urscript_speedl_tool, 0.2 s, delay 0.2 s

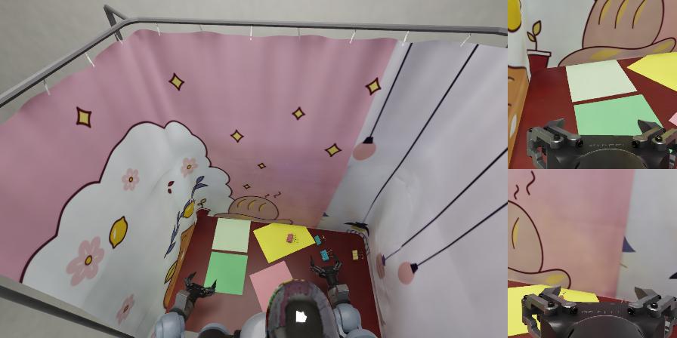R 307 1144 478, -11 23 97, 99 -2 12, 103. L -243 1162 382, 24 57 79, 95 4 -32, 103. Camera 1301, -1 74 67, 100 2 0

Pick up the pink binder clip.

speedl(in_tool([-0.008, -0.014, 0.012, 0.27, 0.24, -0.54]), a=5) # right
rq_move(81) # right
speedl(in_tool([0.059, 0.083, 0.102, -0.41, -0.02, 0.33]), a=5) # left
rq_move(78) # left
